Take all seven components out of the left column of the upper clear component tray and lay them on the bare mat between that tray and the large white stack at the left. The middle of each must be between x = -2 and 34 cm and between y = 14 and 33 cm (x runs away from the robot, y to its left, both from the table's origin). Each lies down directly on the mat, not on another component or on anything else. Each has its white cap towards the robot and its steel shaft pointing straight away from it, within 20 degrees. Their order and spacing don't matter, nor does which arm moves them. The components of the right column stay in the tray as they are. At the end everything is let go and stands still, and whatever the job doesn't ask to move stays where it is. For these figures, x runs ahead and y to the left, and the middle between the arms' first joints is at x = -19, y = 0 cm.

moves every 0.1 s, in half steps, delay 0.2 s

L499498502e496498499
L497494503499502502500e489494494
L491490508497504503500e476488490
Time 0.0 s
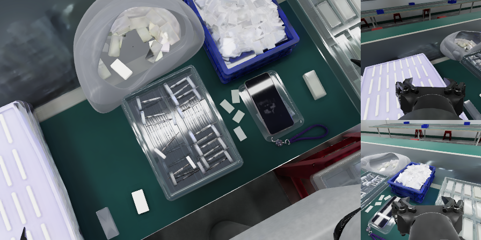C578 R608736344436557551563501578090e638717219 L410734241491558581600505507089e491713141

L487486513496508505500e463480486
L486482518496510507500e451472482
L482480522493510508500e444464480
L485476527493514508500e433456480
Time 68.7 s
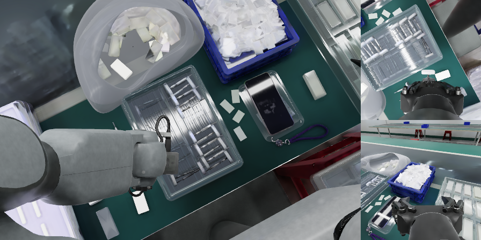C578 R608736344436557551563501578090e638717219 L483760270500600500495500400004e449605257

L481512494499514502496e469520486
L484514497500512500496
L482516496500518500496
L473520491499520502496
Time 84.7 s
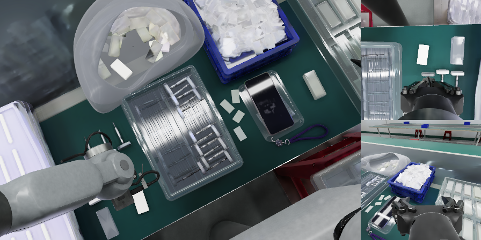C578 R608736344436557551563501578090e638717219 L466784267499600500410499456004e423637241

L500510500
L499510502
L499510502
L499510502
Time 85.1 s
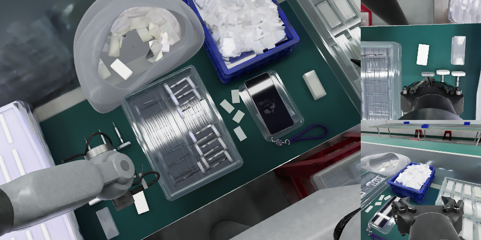C578 R608736344436557551563501578090e638717219 L466786267499600500410499456004e423638242

L501510503
L501510503
L499506502
hold
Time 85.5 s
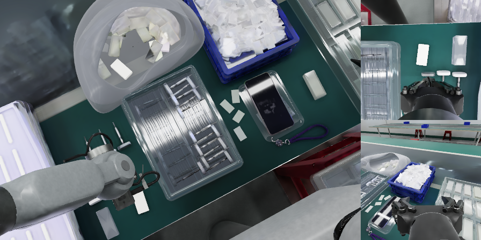C578 R608736344436557551563501578090e638717219 L466788267499600500410499456004e423639242

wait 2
L500500500500498500514
L500500500500498500510
L500484500500492500508
L500466500500486500500
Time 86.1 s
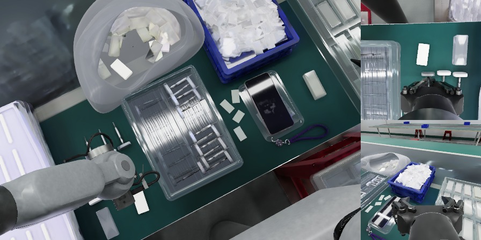C578 R608736344436557551563501578090e638717219 L466788267499600500410499455010e423639242

L520452504503482499500
L538446506503478499500
L564444504501476498500
L580446507501476498500
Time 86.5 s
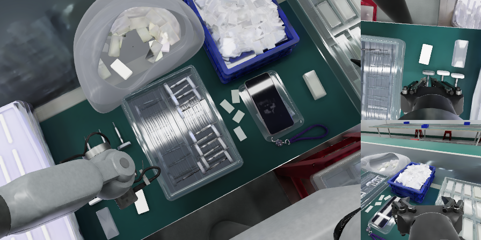C578 R608736344436557551563501578090e638717219 L467782267499600500416499445014e422637240

L582450506501478498500
L577456504501478498500e519496531
L563464501501478498500e517500526
L547470503500478500500
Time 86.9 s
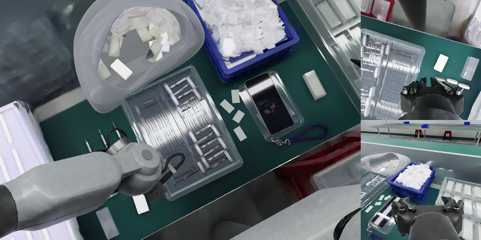C578 R608736344436557551563501578090e638717219 L481772269499600500429500430014e423636242

L535480501498476499500
L530488499499476497500
L526494498500476500500
L528496499500476500500
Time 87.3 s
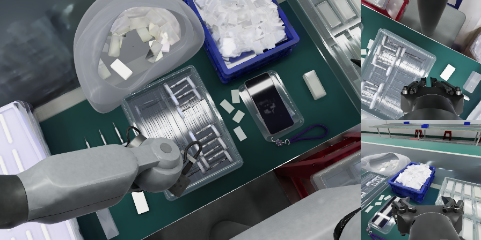C578 R608736344436557551563501578090e638717219 L490766269499600500442500418014e426637246

L530500499499478497500
L527504500501476498500
L525508502500476500500e557442565
L525508500500476500500
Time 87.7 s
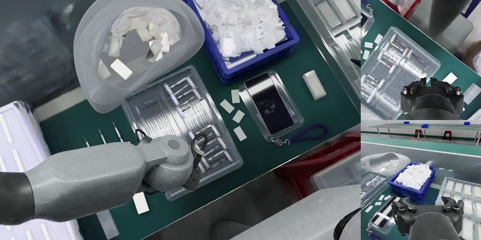C578 R608736344436557551563501578090e638717219 L495766269499600500458500409014e427640249

L503508509503478505500
L504510506501478504500
L514510502499476502500e556472541
L515510505501476503500
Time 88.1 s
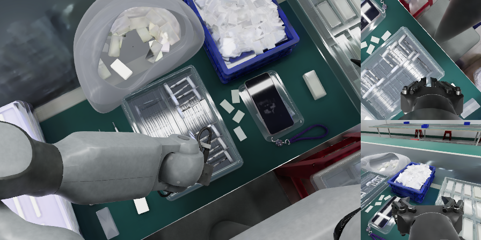C578 R608736344436557551563501578090e638717219 L501768269500600500476500403014e440630261

L513510504499476502500
L514510502500478500500
L511508504500486500500e528492517
L511506499500486500500e526494517
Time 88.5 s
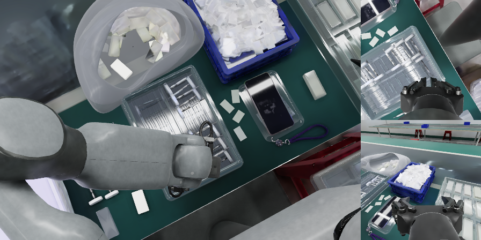C578 R608736344436557551563501578090e638717219 L504770270500600500494500400014e448627268

L510506503502482501500
L508506501500486500500
L513506500498484499500e519498513
L512504502500482500500e527492515
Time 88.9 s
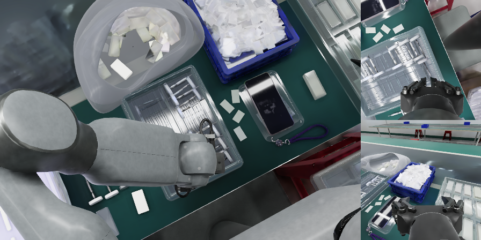C578 R608736344436557551563501578090e638717219 L506772270500600500506500400014e451628270

L507502504502486501500
L506504502500484500500
L509504499498480499500e512500508
L508502501500484500500e522492511
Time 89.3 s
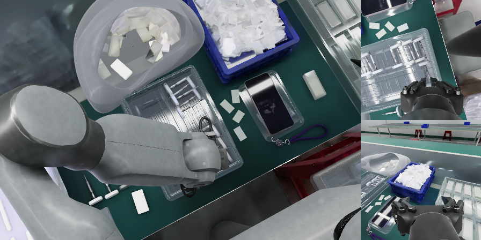C578 R608736344436557551563501578090e638717219 L508773270500600500518500402014e454628272

L505502504502484501500
L506504502500478500500
L509506499498476499500
L508506501500478500500e506506506
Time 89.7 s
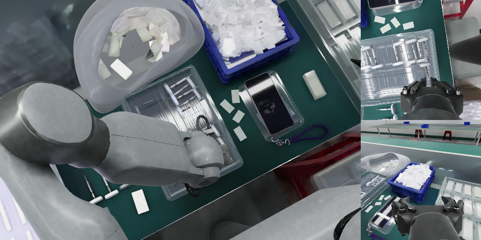C578 R608736344436557551563501578090e638717219 L510773270499600500531500405014e455629273

L508508501500482500500e510502508
L504508501500484500500
L502510501500488500500
L504508499500494500500
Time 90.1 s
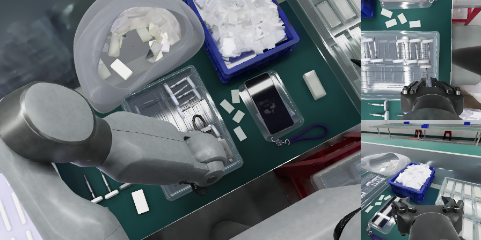C578 R608736344436557551563501578090e638717219 L511775270499600500545500411014e455631273

L504504501
hold
hold
hold
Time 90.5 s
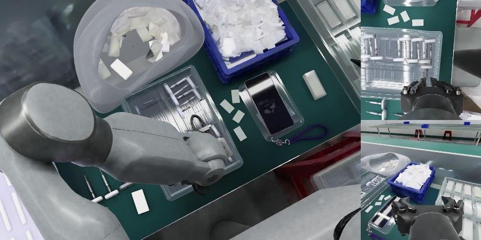C578 R608736344436557551563501578090e638717219 L512776271499600500549500413014e455633274

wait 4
L500504500
L497508503
L496510505
L494508504
L497510501
L497510501
L497506501
